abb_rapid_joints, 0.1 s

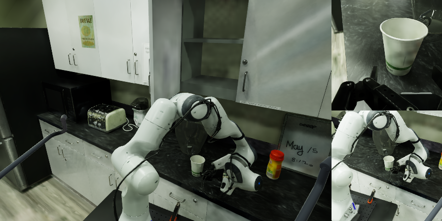R joints -27 35 -22 -121 72 94 20, 458 -184 70, 46 80 -38, 87 -49 0, 88. Camera -542 -394 841, 84 40 -36, 43 -90 0
MoveAbsJ [-26.9,35.0,-22.4,-121.5,71.9,93.8,19.8], vmax, fine, tool0;
g_MoveTo 87.8;

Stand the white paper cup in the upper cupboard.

MoveAbsJ [-27.5,37.2,-22.0,-119.6,71.1,92.5,19.7], vmax, fine, tool0;
g_MoveTo 88.2;
